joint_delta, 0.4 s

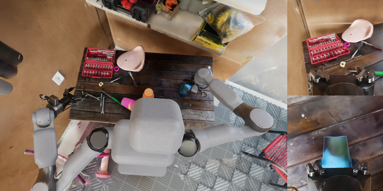R joints -128 -19 85 109 -18 32 -57, 436 -298 38, 18 10 -98, 29 94 15, 77. L joints 137 -49 -111 -123 -55 32 48, 300 439 172, 74 -31 -60, -40 -92 -2, 88. Camera -26 0 1171, 30 2 -95, 7 -100 0

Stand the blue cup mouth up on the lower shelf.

R543500523532520473452490
